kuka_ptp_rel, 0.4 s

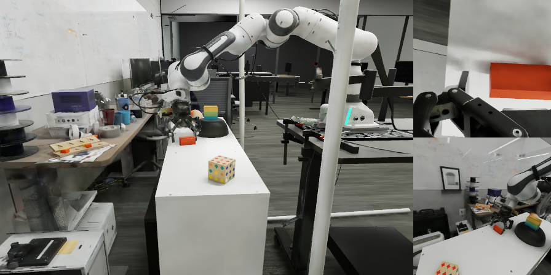R joints -10 64 19 -70 14 124 -116, 711 144 11, -11 49 -86, -96 -27 -3, 89. Camera 641 1076 321, -2 -95 -30, -100 2 1

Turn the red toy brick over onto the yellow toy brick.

PTP_REL {A1 11.77, A2 -5.06, A3 -9.66, A4 -5.88, A5 -9.67, A6 6.87, A7 12.63}
